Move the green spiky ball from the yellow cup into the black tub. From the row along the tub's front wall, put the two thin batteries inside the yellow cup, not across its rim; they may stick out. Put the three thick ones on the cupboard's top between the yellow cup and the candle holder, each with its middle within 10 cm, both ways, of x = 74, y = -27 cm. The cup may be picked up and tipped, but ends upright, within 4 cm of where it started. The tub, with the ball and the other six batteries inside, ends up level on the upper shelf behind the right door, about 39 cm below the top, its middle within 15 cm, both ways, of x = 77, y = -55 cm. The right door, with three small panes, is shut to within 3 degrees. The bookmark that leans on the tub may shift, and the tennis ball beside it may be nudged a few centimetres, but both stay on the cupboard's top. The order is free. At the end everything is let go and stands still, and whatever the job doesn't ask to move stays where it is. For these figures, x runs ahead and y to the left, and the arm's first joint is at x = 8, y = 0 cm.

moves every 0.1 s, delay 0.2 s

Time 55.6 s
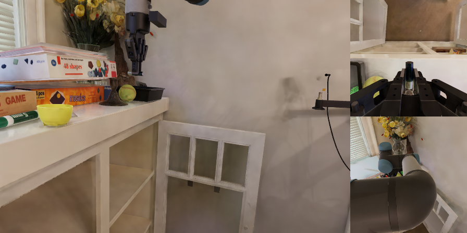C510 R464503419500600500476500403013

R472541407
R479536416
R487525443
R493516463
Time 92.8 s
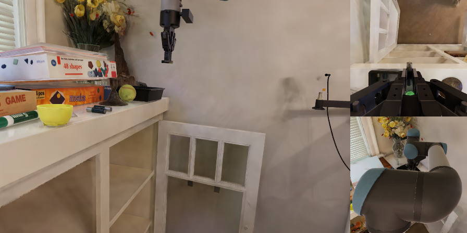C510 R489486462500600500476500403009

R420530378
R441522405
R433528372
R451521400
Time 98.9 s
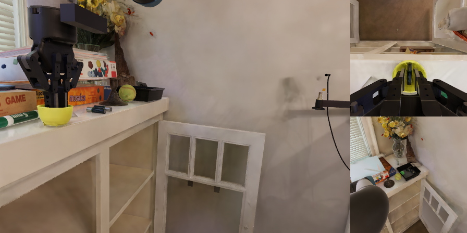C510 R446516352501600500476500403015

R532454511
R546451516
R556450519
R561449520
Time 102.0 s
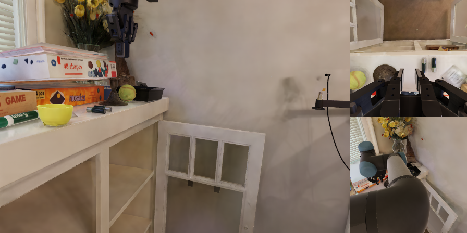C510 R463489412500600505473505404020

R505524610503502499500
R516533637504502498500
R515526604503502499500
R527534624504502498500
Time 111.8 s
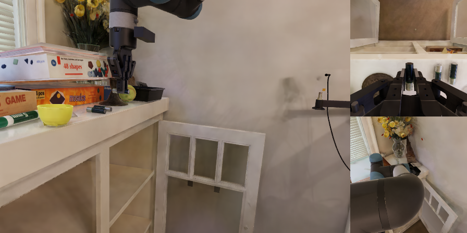C510 R460515407500600500476500403013

R497505490
R498502495
R499501497
hold
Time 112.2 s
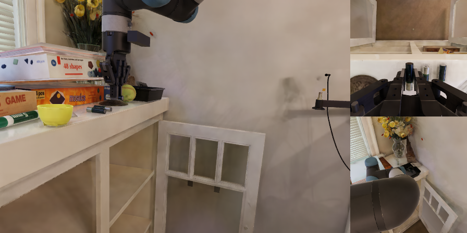C510 R459517404500600500476500403013

hold
hold
hold
hold
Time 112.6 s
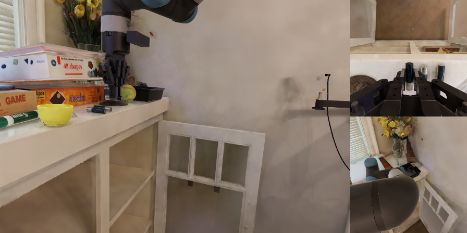C510 R459518404500600500476500403013

R497503501
R495507502
R492510502
R490512503
R490512503
R490512503
R492511502
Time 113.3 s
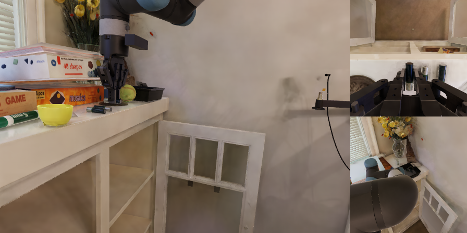C510 R457521404500600500476500403013

R494511502
R496508502
R497505502
R497502501
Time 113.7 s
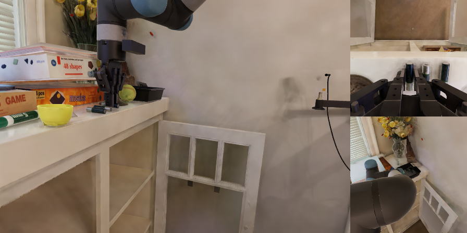C510 R456524404500600500476500403013

R498500501
R498499501500500500514
R499498501500500500508
R499498501500500500508
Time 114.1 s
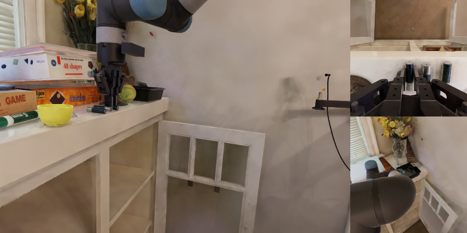C510 R456524404500600500476500403013

R500499500500500500508
R500500500500500500505
hold
hold
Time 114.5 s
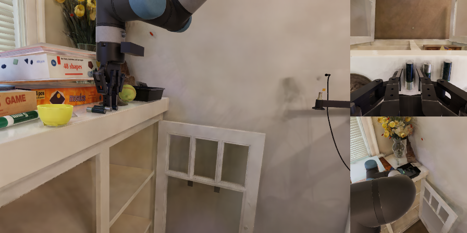C510 R455524404500600500476500403021

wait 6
R501491499
R501481499
R513470504500500500494
R525459508500500500494
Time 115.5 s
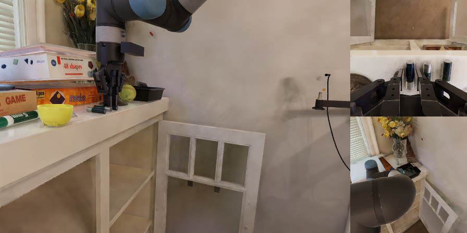C510 R455523404500600500476500403020

R539452514500500500487
R551448518500500500487
R558446520500500501483
R562445521501500501485
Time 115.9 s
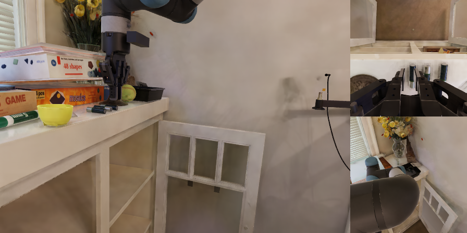C510 R463513407501600499476500403012

R548457517501500501490
R534470511501500500493
R520482507
R511489504
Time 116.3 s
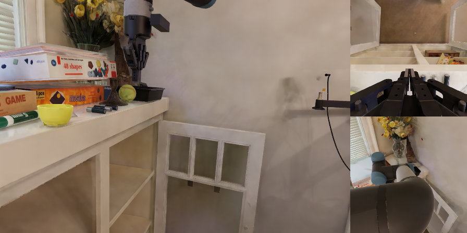C510 R475503411500600500476500403001

R506493502
R503495502
R502496501
R501498501
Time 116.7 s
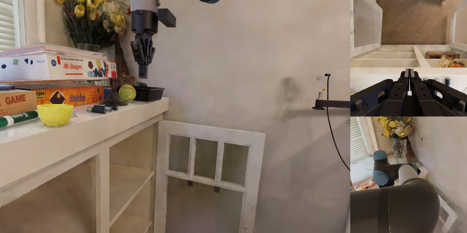C510 R477501411501600500476500403001

hold
hold
hold
hold
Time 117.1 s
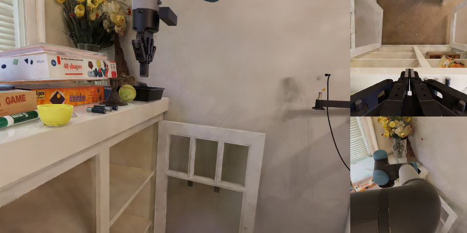C510 R477500412501600500476501403001

R497501509
R492502535503500500499
R486504573507501499499
R483507614512502498499
R485507602511502498499
R488511627513503497499
R495515645515504496499
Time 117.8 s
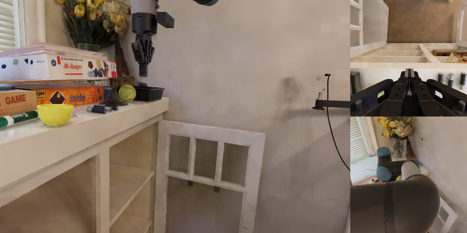C510 R474501433502600508475508404001

R498513620512503497499
R505516632514504496499
R512518632514504495499
R512516603511503496499
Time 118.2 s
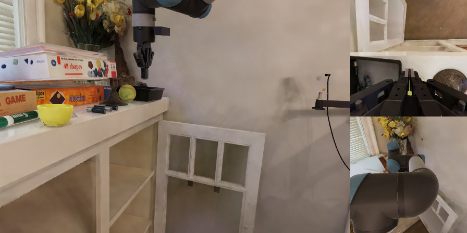C510 R472503460504598518473518405001

R515516597510503496499
R514514574508503497499
R510511552505502498499
R507509533503501498499
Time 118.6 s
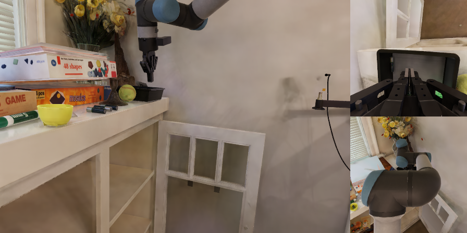C510 R476507487508596527471529409001

R503507518
R501505509
R500504505
R500504502
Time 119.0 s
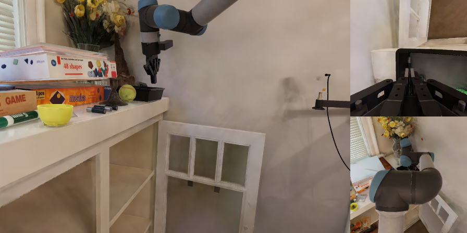C510 R477508493509595529471531409001

R500504501
R500503500
hold
hold
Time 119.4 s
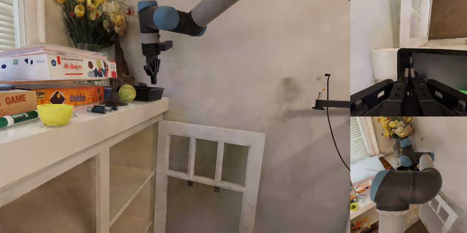C510 R477509494510595529471531409001

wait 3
R500504502501500500499
R500509504502500500499
R500514506503500499499
R500518506504500499499
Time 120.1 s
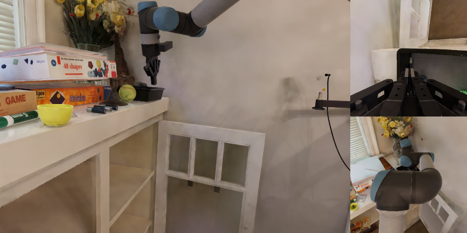C510 R477509494510595530471531410001

R501521506503500499499
R501523504
R500524503
R500524502
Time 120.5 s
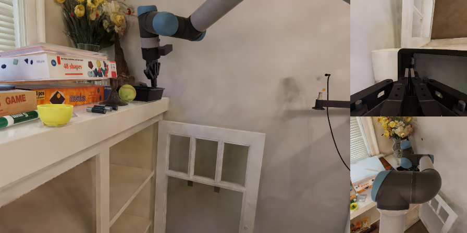C510 R477514496511594532471534411001

R500524502
R501524502501500499499
R501521502
R501519501
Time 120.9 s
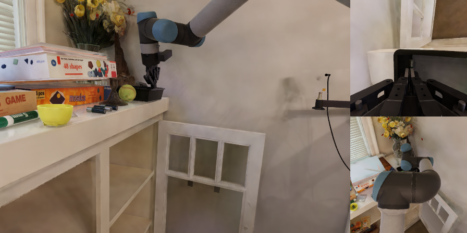C510 R477519496511594533471535411001

R501514500
R500510500
R500507499
R500504499
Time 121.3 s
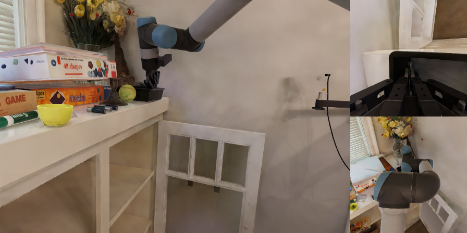C510 R477522497511594533471535411001

R499503496
R498504493
R497504490
R496504487
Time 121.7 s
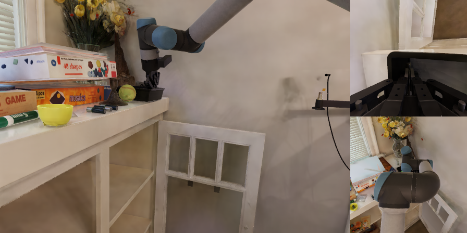C510 R477522497511593534471536411001

R496504485
R496504485
R497503487
R498503490
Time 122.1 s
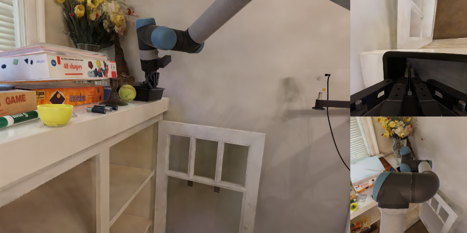C510 R476523494511593534471536411001

R498497493
R499490496
R500488501
R501487506
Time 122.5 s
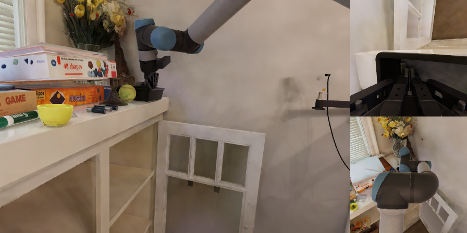C510 R476523493512594533471535411001

R502489511
R503492515
R503497513
R502502510
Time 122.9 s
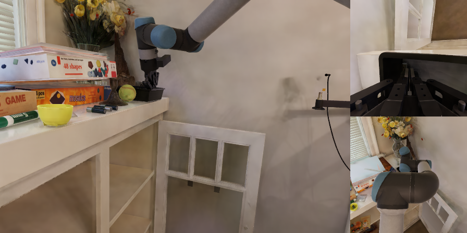C510 R477522495512594533471535411001

R501503506
R500503503
R500502502
hold
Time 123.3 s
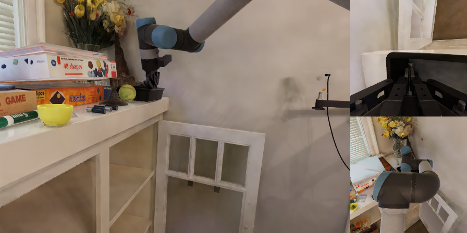C510 R477522496512594533471535411001

R499502498
R498502495
R497503492
R496503489
R495504486
R495504485
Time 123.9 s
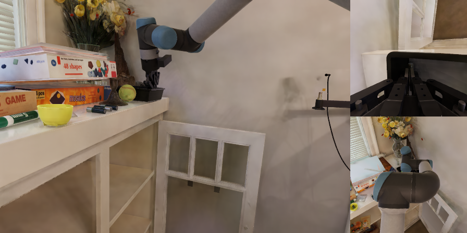C510 R477522496511593534471536411001

R495504484
R495504484
R495503484
R495503484
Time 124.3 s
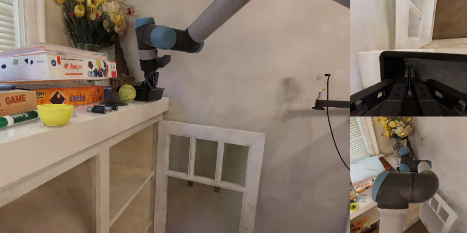C510 R476523493511593534471536411001

R496503487
R498502490
R498494494
R498489495
